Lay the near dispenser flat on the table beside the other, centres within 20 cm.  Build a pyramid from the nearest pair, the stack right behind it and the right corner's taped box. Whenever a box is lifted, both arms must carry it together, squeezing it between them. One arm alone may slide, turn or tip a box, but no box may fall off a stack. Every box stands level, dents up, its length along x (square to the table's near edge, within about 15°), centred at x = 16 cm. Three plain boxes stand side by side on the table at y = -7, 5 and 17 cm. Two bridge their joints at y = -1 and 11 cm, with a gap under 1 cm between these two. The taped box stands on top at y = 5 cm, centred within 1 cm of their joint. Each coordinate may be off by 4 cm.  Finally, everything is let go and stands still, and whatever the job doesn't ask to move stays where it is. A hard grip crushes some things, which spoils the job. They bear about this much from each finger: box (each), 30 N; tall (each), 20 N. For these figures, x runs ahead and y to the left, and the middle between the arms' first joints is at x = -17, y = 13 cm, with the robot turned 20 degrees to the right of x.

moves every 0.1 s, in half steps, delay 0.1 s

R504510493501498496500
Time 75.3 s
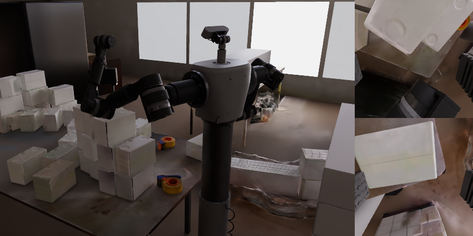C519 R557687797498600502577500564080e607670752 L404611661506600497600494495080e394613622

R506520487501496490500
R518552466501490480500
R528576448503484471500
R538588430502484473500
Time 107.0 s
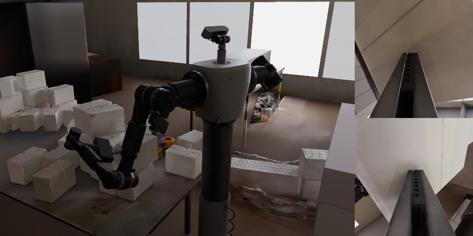C519 R466682682466561428550576540000e576659739 L427685640579539547471456585000e431673550

R612498454475506523500 L581488487500540500500
R623510450474510525500 L590496490500548500500
R629514446474512525500 L592496496499550502500
R632512449475514526500e692576416 L594494503499554502500e491508573
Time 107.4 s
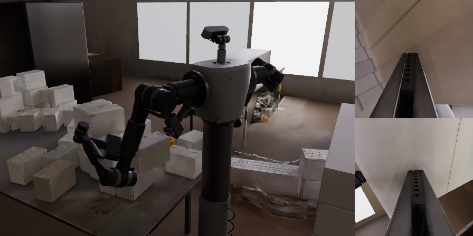C519 R492681670449535421533592520000e610677732 L447683636591540513506458590000e427673560

R628512456482506519500e664546429 L589494525495550509500e488506595
R620514463487500510500 L580496541490544518500
R608536471494498508500 L571518562489538525500
R606558477498498506500 L569544579490536531500
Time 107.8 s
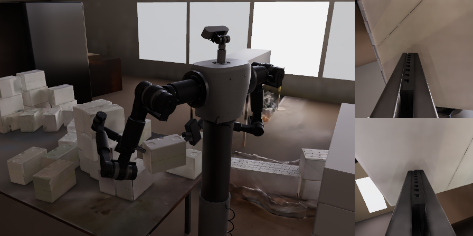C519 R514684663447524419523596513000e637683722 L459686643585551485536467587000e425673577

R593580479497506503500 L571560589493534530500
R582592477496514502500 L570572591495532527500
R569596477497524500500 L567576591499532526500
R558594481497532500500 L565578591502530525500
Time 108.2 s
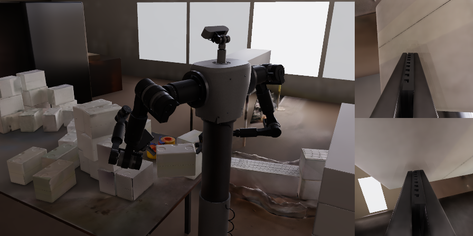C519 R532703658436520426519598510000e662680707 L473704664563569463563483576000e431669606

R540588484497538500500 L557574590503528524500
R525584489497544500500 L550570589506528524500
R500564500497548500500 L529554587508524525500
R481550507496550499500 L511538583508520525500
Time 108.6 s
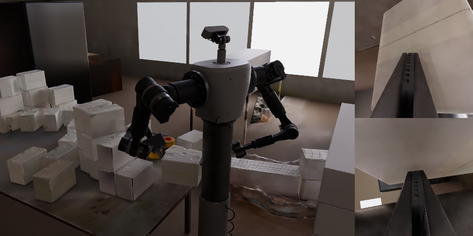C519 R535717657418519447519598506000e673675685 L479717680544579457577492564000e437664625

R450528526496552502500 L477518583512512526500
R428514536496550502500e435474348 L451504579515506526500
R424506543497540503500 L442504566513500522500
R427508546497534503500 L441506555509496518500e502474528
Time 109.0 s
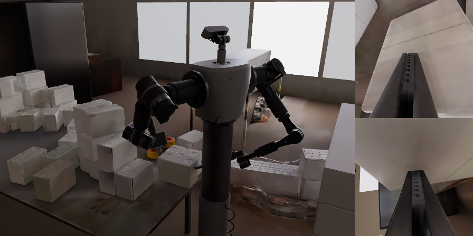C519 R522722664404517477518598499000e666671660 L472720696527589464580500560000e440656637

R453514534499520502500 L463512534505498510500e510488516
R480518517497508500500 L491520516503498503500
R492512509 L498514506
R496502505
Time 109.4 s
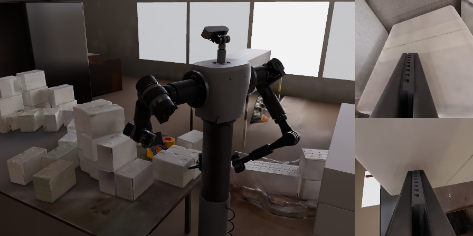C519 R516725668402517486517598496000e657670652 L466724701523591466579503561000e441653640

R497498503
R499498502
R497498503
R497498503
R499496502
R497496503
R497498503
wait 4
R500500506497500503500 L504502501496500502500
R504504508496500505500 L507506504493500502500
R504508508495500503500 L510508506492500504500
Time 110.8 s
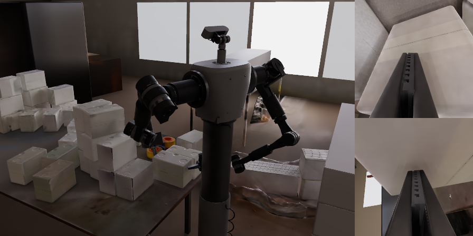C519 R517726669402515485516599495000e656671652 L466724701522591464579505561000e442652642

R504508511493500505500 L509508508493500505500
R504506511495500503500 L509506508495500503500
R502508510496500502500 L508506506496500502500
R502506510496498502500 L509506505496500502500
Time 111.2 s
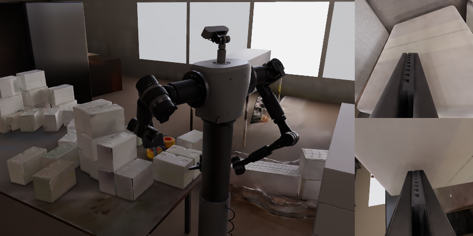C519 R518728670402512485513599491000e656672654 L467726702519590460578510561000e446649646

R502504510497500503500 L509504505
R504504511 L509502508497500500500
R502504510 L508504506
R505502507499500502500 L504502508
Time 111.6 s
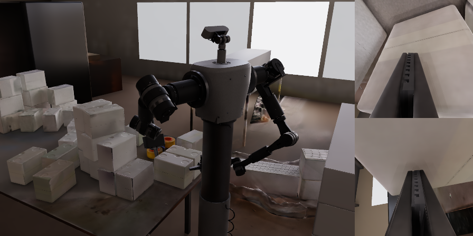C519 R519729672402510484512599489000e655672655 L468727703518589458578512561000e449646649

R507500504 L498500509
R513498498 L491496511
R518494491 L485494511
R523472485507492498500 L481474507499490504500
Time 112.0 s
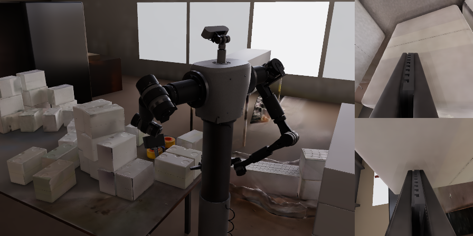C519 R520728672402509485511599489000e658672656 L468727705519589458579511560000e449645650

R527454484514486496500 L476454503499482510500
R515430489527474499500 L482436485500470513500
R502414494537466500500e553518589 L490424463496456515500
R479412509543462505500e520534616 L497434432492452509500
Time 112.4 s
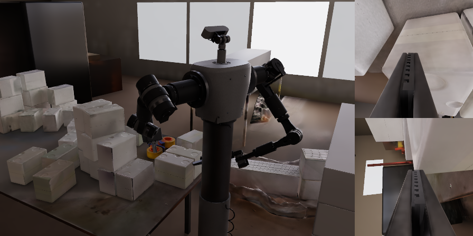C519 R523715670406516470514599509000e665673667 L465713702520590460561520577000e443649644

R462418517543462508500 L504442414492452504500
R436434532543468508500 L500464388491454492500
R420448539539472507500 L499480371491454482500
R403466547531476503500 L490498360492456478500e479584351
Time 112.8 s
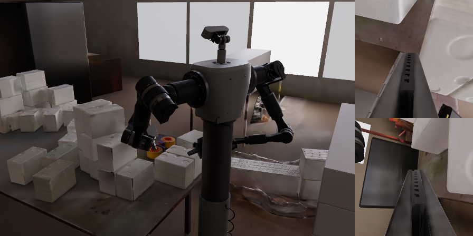C519 R510702675416526452504591542000e654682692 L465703677541584465528524593000e437665619

R395482553528480500500 L485508362495460475500e485572344
R381496557527482496500 L475516359491456474500
R373504558525484492500 L473516365491454474500
R370512558526484488500 L464518373488452477500
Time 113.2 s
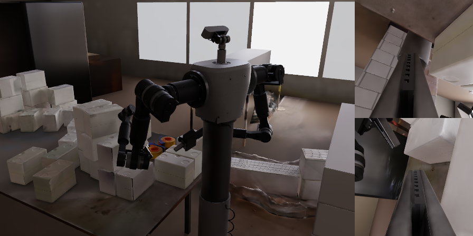C519 R490703685423538448502582557000e630685708 L461704653563574477505526596000e437677592

R369518557529484485500 L457518380487448478500
R371524554530484480500 L444522393484444481500
R375528549531482479500 L435524401480440483500
R400526538529482478500e347428539 L425530424475442489500
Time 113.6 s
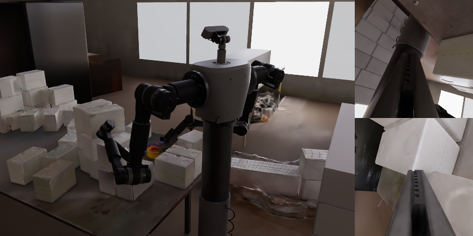C519 R465712696438560450506568573000e597677721 L450707631579562499472537588000e440680566

R426532529529482475500e366422528 L416536445471444494500
R454528514528480474500 L404544468467444499500
R479530503529476472500 L394554486462446502500e483492504
R496536492527478478500 L406560509462454505500e478494529
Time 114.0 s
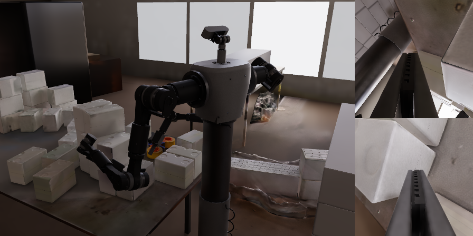C519 R456721700460581457506549587000e573664726 L431718623577562516441557557000e440679557

R510542479524480481500 L417564527466460506500
R508538478513486488500 L452550523481478504500
R498528480507494495500 L482536519492492504500
R498516490 L495518509
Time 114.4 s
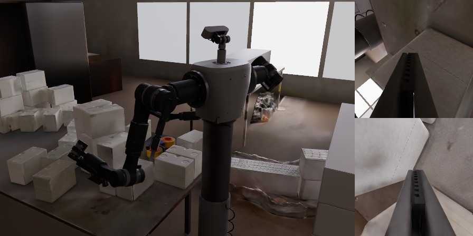C519 R458729696473589464501538592000e564656725 L419729627570568520430563534000e436678561

R498502496e495492506 L500504503
Re498494509
hold
hold
